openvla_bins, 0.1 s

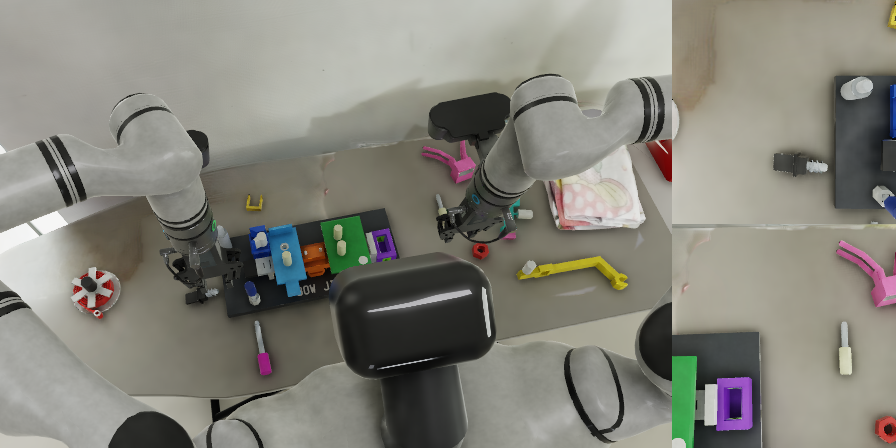R 180 12 832, -4 32 95, 97 -19 11, 29. L -169 80 802, 0 48 88, 98 -19 11, 29. Camera 870, 0 -48 -88

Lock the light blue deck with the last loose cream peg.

128 128 128 128 128 128 116 126 128 127 128 128 128 121
